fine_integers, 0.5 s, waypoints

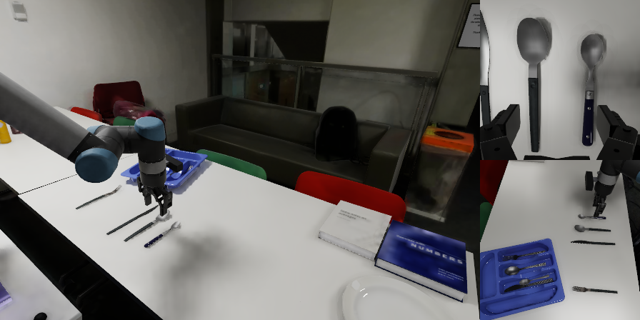R 470 -200 104, 7 15 -99, 1 -99 -15, 63. Camera 10 -835 616, 75 51 -41, 57 -82 3
47038,-20002,10426,-29900,-7,-992,6342

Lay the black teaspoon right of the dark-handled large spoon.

46644,-13428,23126,-30327,22,-3178,8482
